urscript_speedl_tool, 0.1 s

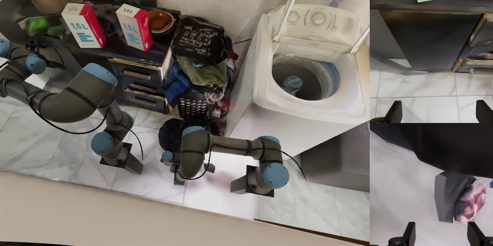R -128 1528 316, 0 100 5, 97 1 -26, 64. L -738 815 731, 10 88 47, 98 -1 -20, 88. Camera 1681, 0 91 42, 100 0 0

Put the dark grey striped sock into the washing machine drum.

speedl(in_tool([-0.005, 0.002, -0.002, 0.00, 0.00, 0.00]), a=5) # right
rq_move(70) # right
speedl(in_tool([0.000, 0.000, 0.000, 0.00, 0.00, 0.00]), a=5) # left
rq_move(0) # left
